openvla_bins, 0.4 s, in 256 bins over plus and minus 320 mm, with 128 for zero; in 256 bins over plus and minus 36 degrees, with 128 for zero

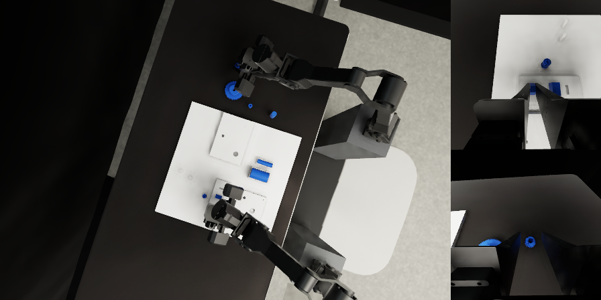R 43 -280 1164, -67 -29 69, 43 -90 3, 36. L -33 189 1159, -50 -13 85, 31 -95 4, 7. Camera 1196, 0 -4 -100

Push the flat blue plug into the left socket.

128 128 128 128 128 128 104 128 128 128 128 128 128 66
